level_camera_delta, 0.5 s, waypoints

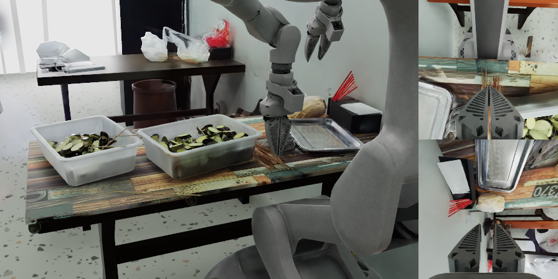R 381 279 1579, -4 84 54, -97 9 -21, 39. L 200 492 1189, 0 100 -1, -92 -1 -38, 1. Camera 534, 0 36 93, 100 0 0

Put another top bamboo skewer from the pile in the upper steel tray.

R500500500500500500502 L509464505501500499499
